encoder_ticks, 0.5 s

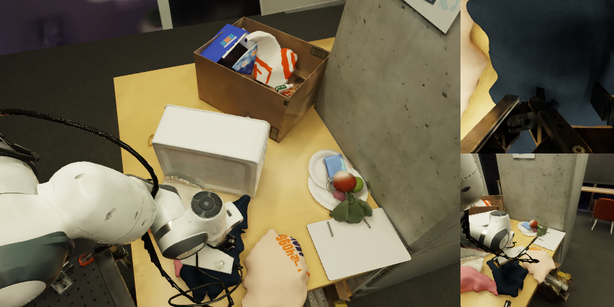R joints -5 52 5 -109 0 164 -49, 604 18 92, 5 8 -100, -74 68 1, 50. Camera 459 -313 1044, 32 52 -79, 85 -53 0
1990,2642,2107,811,2045,3918,1489,50

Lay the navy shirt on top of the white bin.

2002,2658,2095,809,2043,3941,1499,0
